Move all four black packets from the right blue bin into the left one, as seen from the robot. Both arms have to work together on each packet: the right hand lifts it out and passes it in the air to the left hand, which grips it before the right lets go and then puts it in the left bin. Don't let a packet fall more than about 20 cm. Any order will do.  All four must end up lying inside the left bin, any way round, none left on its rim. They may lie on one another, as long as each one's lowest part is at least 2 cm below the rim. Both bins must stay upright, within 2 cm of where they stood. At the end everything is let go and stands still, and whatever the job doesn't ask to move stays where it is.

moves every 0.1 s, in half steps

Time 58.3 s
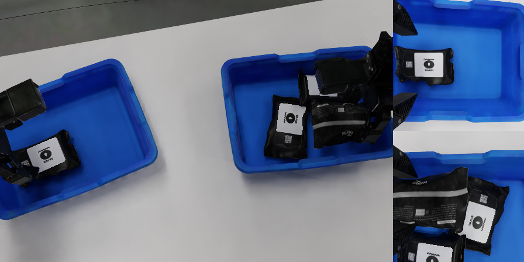C572 R575712320493599488489512599066e607606259 L423703305517597515541507409086e420605220

R495420502495506522490 L545472490500498470510
R493444501498504516490 L539486490499498480508
R473460491495506522490 L541488489500500478500
R451466478491508533490 L557486487501500472500
R443474476491508533490 L561488484500498470500
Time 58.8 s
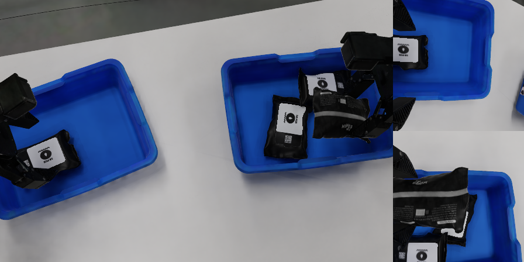C572 R568700317470594483492516598066e616604256 L436698303539591516543497410095e419605217

R442484474491508531490 L563488483500498470500
R434490471491508533490 L563486483500498470500
R435490469489508532490 L565486484499500467500
R439492470490508530490 L565486484500500468500e518526488
R438490472491508531490 L561488484500498470500e519528486
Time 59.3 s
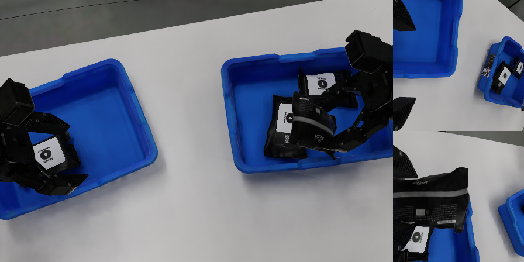C572 R552697310443579478494523597066e615608252 L453694300563576516541485410095e421609214

R436492471490510530490 L563488483499498467500
R437492470490510530490 L563488485499498467500
R437492470489508532490 L563488485500498470500
R439492470489508532490 L563488485500498470500
R437492470490510530490 L563488483498498469500
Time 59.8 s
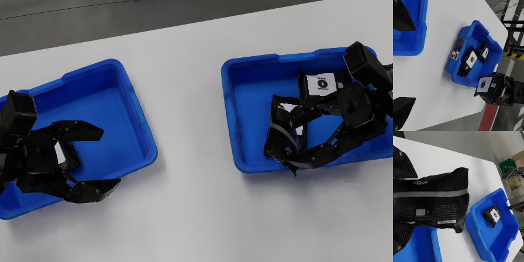C572 R538695303423560477494529595066e612614248 L468690297580557518537475410095e425615212

R435490469490510530490 L563488483498498469500
R435490469489508532490 L563486483500498468500
R437490470489508532490e451534478 L563488485500498468500
R436490471489508532490 L561490482498498469500
R434490471489510532490 L563488485498498469500
